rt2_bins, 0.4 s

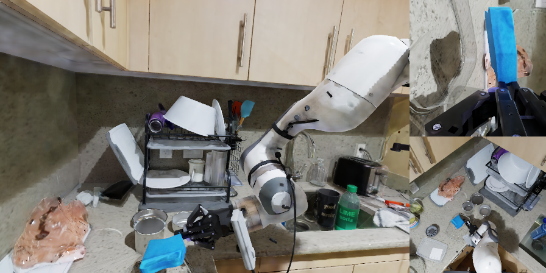R 556 126 127, 69 63 -36, 26 24 93, 9. Camera 189 502 494, 62 -77 -17, -77 -63 6

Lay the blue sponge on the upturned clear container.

0 126 128 114 128 128 128 255
